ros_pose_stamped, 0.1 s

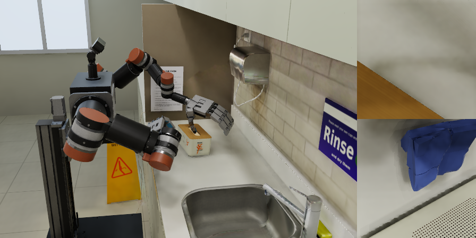R 323 -6 54, 48 13 -87, -61 -66 -44, 69, tips -100 -56 142, -120 -141 145, -91 -155 141, -65 -173 139. L 568 32 113, 18 35 -92, 97 -20 12, 145, tips -104 36 147, -158 206 126, -126 220 127, -95 235 126. Camera 173 -1768 840, 13 93 -34, 99 -14 0
right_pose: {position: {x: 0.3234, y: -0.0065, z: 0.0537}, orientation: {x: -0.888, y: 0.382, z: -0.199, w: 0.161}}
right_gripper: {position: 0.0689}
right_thumb: {thumb_x: -0.1000, thumb_y: -0.0558, thumb_z: 0.1416}
right_index: {index_x: -0.1196, index_y: -0.1408, index_z: 0.1445}
right_middle: {middle_x: -0.0905, middle_y: -0.1546, middle_z: 0.1411}
right_ring: {ring_x: -0.0648, ring_y: -0.1734, ring_z: 0.1387}
left_pose: {position: {x: 0.5683, y: 0.0322, z: 0.1131}, orientation: {x: -0.753, y: -0.627, z: -0.184, w: 0.077}}
left_gripper: {position: 0.1445}
left_thumb: {thumb_x: -0.1036, thumb_y: 0.0360, thumb_z: 0.1470}
left_index: {index_x: -0.1579, index_y: 0.2061, index_z: 0.1258}
left_middle: {middle_x: -0.1259, middle_y: 0.2201, middle_z: 0.1272}
left_ring: {ring_x: -0.0951, ring_y: 0.2354, ring_z: 0.1264}

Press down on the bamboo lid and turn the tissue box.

right_pose: {position: {x: 0.3241, y: 0.0031, z: 0.0528}, orientation: {x: -0.878, y: 0.447, z: -0.123, w: 0.120}}
right_gripper: {position: 0.0711}
right_thumb: {thumb_x: -0.0994, thumb_y: -0.0565, thumb_z: 0.1412}
right_index: {index_x: -0.1197, index_y: -0.1410, index_z: 0.1445}
right_ring: {ring_x: -0.0645, ring_y: -0.1729, ring_z: 0.1386}
left_pose: {position: {x: 0.5777, y: 0.0353, z: 0.1129}, orientation: {x: -0.755, y: -0.624, z: -0.187, w: 0.078}}
left_thumb: {thumb_x: -0.1042, thumb_y: 0.0352, thumb_z: 0.1472}
left_index: {index_x: -0.1582, index_y: 0.2065, index_z: 0.1256}
left_middle: {middle_x: -0.1257, middle_y: 0.2197, middle_z: 0.1275}
left_ring: {ring_x: -0.0952, ring_y: 0.2356, ring_z: 0.1262}
